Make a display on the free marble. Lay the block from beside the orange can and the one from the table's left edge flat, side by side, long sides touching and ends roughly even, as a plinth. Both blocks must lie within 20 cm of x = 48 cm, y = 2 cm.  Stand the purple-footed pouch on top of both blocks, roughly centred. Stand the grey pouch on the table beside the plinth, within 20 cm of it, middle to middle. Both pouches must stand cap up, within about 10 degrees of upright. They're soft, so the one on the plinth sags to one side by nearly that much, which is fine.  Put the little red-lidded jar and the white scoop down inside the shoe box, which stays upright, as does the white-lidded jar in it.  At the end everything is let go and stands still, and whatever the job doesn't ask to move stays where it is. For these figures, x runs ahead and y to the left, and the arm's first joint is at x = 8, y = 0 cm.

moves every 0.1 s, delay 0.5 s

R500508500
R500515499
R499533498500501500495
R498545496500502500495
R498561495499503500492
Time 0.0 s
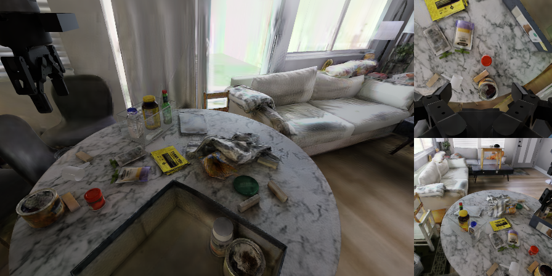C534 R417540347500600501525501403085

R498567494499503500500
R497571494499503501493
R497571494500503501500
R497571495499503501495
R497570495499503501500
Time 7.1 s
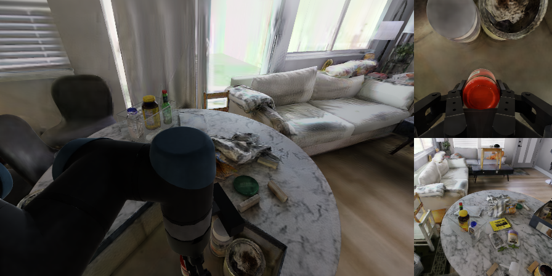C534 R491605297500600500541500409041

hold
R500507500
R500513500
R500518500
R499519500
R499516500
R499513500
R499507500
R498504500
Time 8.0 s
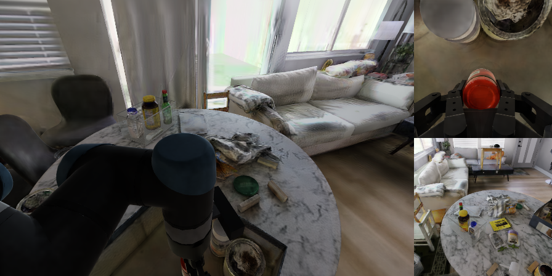C534 R491608297500600500541500409041

R498501500
hold
hold
hold
hold
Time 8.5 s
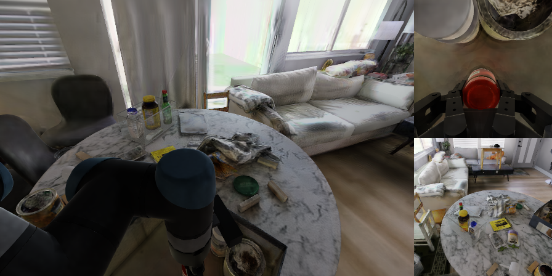C534 R491614297500600500541500409041

hold
R500500500500500500522
R500499500500500500522
R500499500500500500522
R500499500500500500515
R500492500
R500485500
R501475500
R502470500
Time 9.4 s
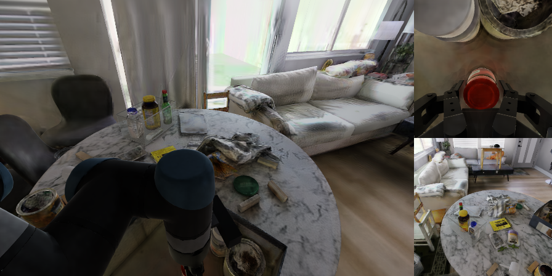C534 R490614297499600500541500409054

R502473500
R502479500
R502489500
R503493500
R502497500
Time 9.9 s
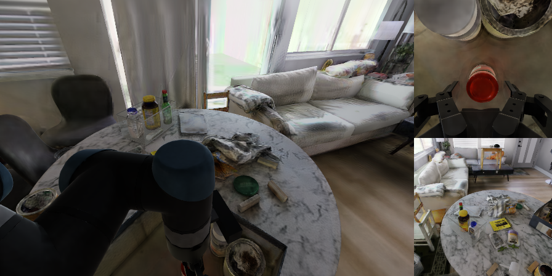C534 R490609297499600500541500409063

R502497500
R502498500
R502498500
R501498500
hold
